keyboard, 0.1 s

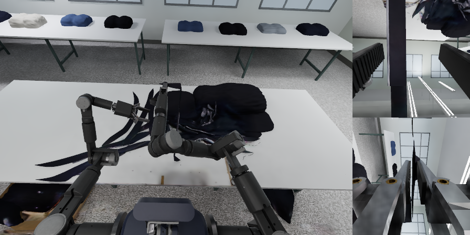R -37 454 605, 4 0 100, -1 -100 0, 8. L -137 697 636, 90 43 6, -7 1 100, 71. Camera 1211, 2 74 67, 100 -3 0

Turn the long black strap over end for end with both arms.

R> a1 f1 x6 L> z3
